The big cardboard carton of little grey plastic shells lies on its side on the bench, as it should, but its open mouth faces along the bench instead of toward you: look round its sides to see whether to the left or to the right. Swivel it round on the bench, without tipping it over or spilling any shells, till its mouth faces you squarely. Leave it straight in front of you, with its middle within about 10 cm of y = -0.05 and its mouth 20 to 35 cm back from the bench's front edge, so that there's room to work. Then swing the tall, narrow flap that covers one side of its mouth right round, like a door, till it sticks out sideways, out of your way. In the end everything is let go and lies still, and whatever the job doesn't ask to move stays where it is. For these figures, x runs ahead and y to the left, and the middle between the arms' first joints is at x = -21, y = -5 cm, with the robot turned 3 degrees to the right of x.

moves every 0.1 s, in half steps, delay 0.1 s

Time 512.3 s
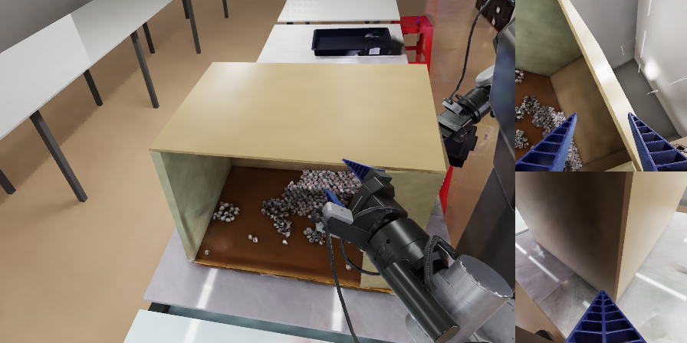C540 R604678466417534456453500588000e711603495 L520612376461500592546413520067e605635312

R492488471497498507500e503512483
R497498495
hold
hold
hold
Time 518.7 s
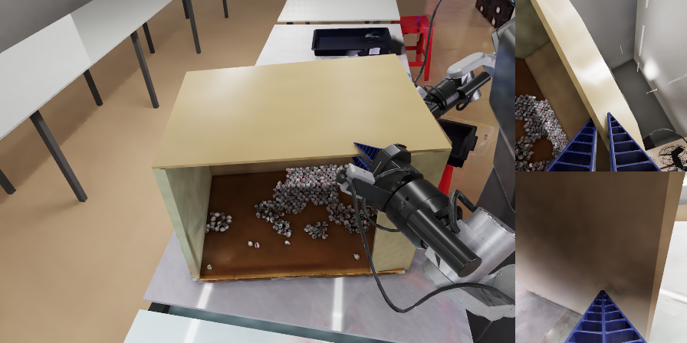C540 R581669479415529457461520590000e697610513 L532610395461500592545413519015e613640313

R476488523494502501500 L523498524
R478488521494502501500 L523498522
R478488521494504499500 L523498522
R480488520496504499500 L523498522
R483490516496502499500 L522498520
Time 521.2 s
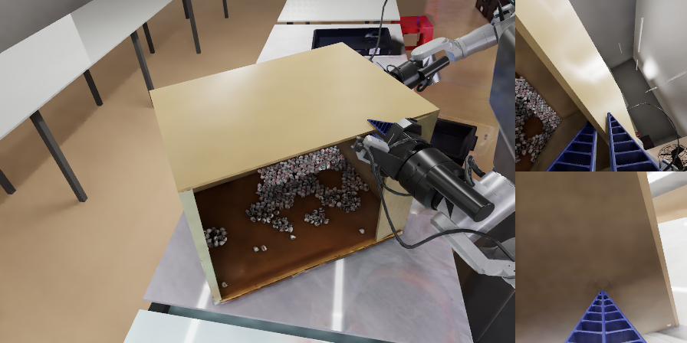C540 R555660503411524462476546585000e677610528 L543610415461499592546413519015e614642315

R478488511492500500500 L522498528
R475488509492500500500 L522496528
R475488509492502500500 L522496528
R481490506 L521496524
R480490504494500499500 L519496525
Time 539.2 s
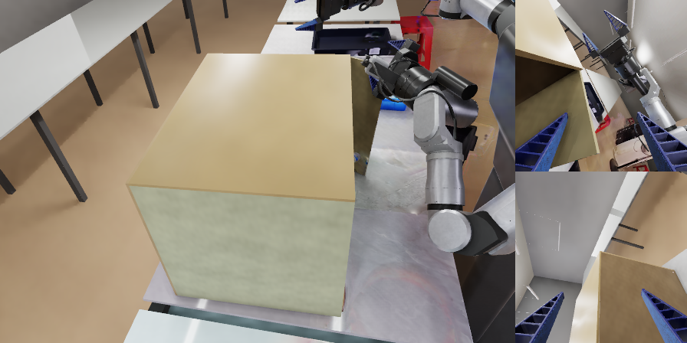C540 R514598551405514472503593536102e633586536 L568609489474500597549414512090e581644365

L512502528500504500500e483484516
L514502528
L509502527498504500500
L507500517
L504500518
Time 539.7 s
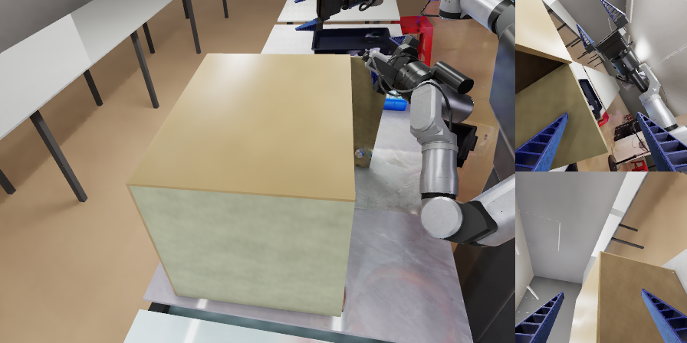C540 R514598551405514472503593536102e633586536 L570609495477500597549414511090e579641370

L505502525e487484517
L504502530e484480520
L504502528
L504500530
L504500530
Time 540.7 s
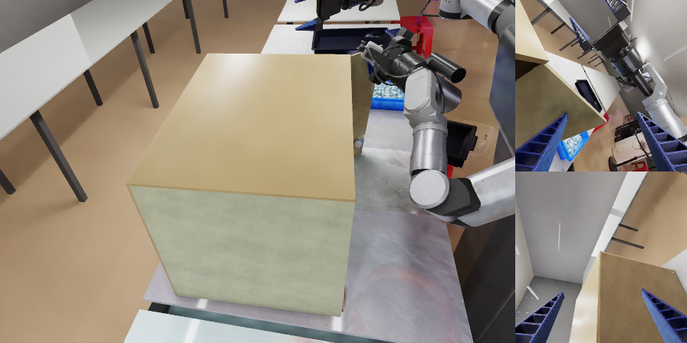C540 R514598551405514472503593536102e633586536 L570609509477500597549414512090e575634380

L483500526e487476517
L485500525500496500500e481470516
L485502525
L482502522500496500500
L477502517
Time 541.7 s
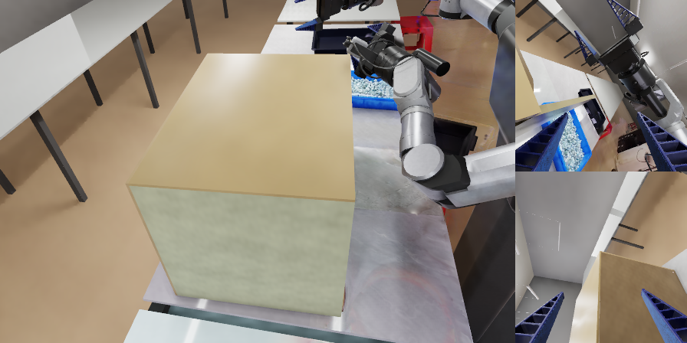C540 R514598551405514472503593536102e633586536 L560609519470500595548414515090e571626387

L480498510500494500500e487474509
L501478475
L527458440
L524440424
L504438420
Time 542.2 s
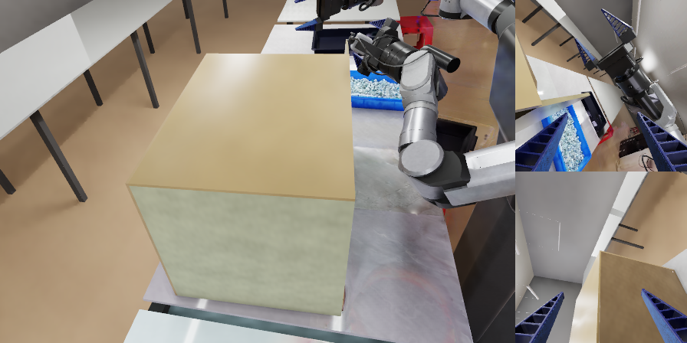C540 R514598551405514472503593536102e633586536 L562602510468500595547413516090e567621382

L487438413
L491440414
L496464450
L501486485
hold
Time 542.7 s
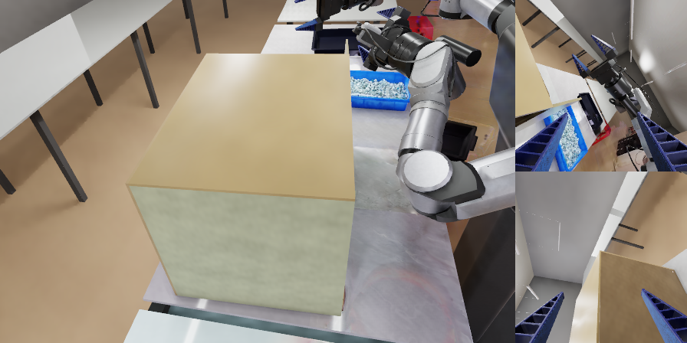C540 R514598551405514472503593536102e633586536 L560591495468499595548413516090e561616370

hold
hold
hold
hold
hold
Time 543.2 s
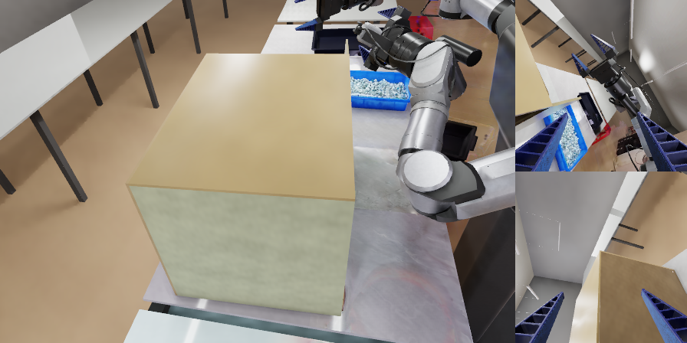C540 R514598551405514472503593536102e633586536 L560591495468499595548413516090e561616370

hold
hold
hold
hold
hold
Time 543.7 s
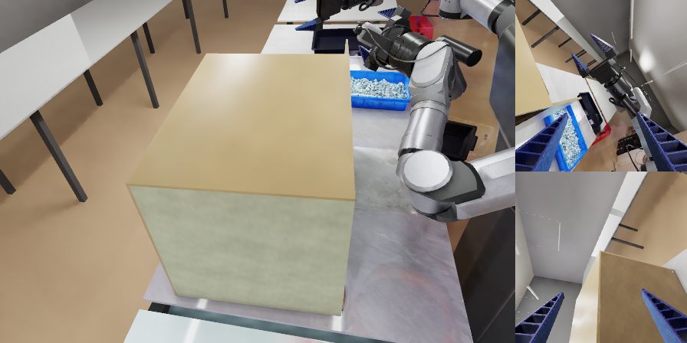C540 R514598551405514472503593536102e633586536 L560591495468499595548414516090e561616369

hold
hold
hold
hold
hold
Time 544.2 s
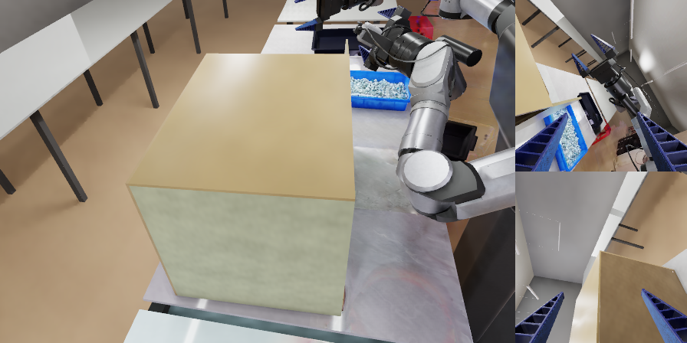C540 R514598551405514472503593536102e633586536 L560591495468499595548414516090e561616369

done
